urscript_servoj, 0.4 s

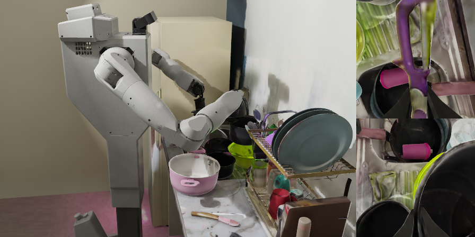R joints -54 -30 67 96 -12 -43 57, 547 94 246, -1 57 -82, 99 10 7, 8. L joints 50 74 -78 -124 -1 35 53, 408 241 172, 13 -20 -97, -97 17 -17, 18. Torso joints -62. Base. Head 0 62. Camera 303 -1658 906, -2 94 -34, 100 2 0
servoj([-0.9354, -0.5207, 1.1632, 1.6816, -0.2047, -0.7538, 1.0021]) # right
rq_move(234) # right
servoj([0.8651, 1.2950, -1.3593, -2.1674, -0.0145, 0.6134, 0.9235]) # left
rq_move(205) # left
set_torso([-0.062])
set_base([0.000, 0.000, 0.0000])
set_head([0.0000, 1.0886])

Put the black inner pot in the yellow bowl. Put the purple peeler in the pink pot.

servoj([-0.9580, -0.4351, 1.1895, 1.5403, -0.1891, -0.6756, 1.0084]) # right
rq_move(255) # right
servoj([0.8651, 1.2946, -1.3593, -2.1674, -0.0145, 0.6120, 0.9226]) # left
rq_move(255) # left
set_base([0.000, 0.000, 0.0007])
